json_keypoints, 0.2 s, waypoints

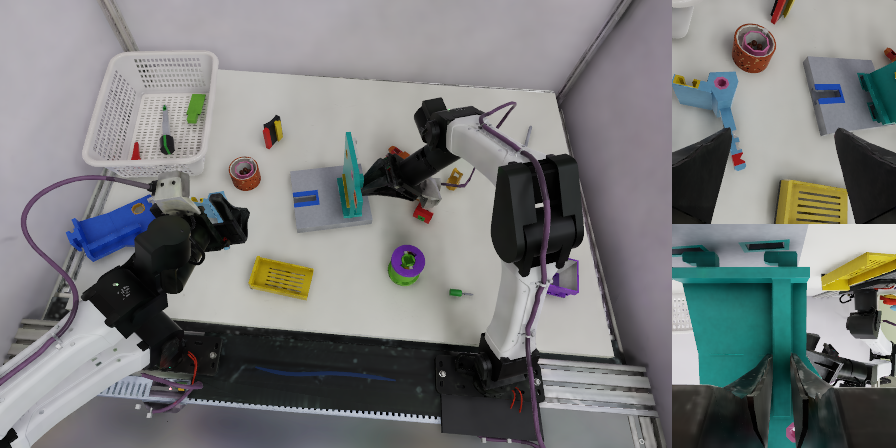R 333 -46 118, -19 70 -69, -97 -22 6, 14. L 235 216 150, 94 -10 -32, 2 -94 35, 85. Camera -122 -14 829, 46 2 -89, 7 -100 1
{"right": {"points": [356.8, -129.8, 200.5, 350.0, -42.5, 116.7, 317.0, -49.8, 118.6]}, "left": {"points": [121.6, 227.5, 188.7, 235.7, 166.3, 168.5, 233.4, 264.9, 131.3]}}

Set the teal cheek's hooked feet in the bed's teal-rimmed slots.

{"right": {"points": [360.2, -130.9, 200.0, 350.5, -45.3, 115.9, 330.9, -49.6, 116.1]}, "left": {"points": [121.7, 227.6, 188.9, 235.8, 166.3, 168.7, 233.4, 264.9, 131.6]}}
